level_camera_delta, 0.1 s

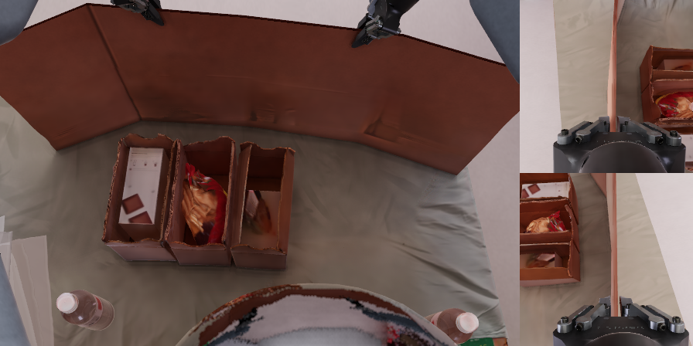R 164 785 534, -34 94 4, 13 0 99, 12. L -171 778 574, 34 94 -2, -8 0 -100, 11. Camera 1186, 0 94 35, 100 0 0

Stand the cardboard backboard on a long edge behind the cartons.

R501500502501501500528 L500501499500500500529
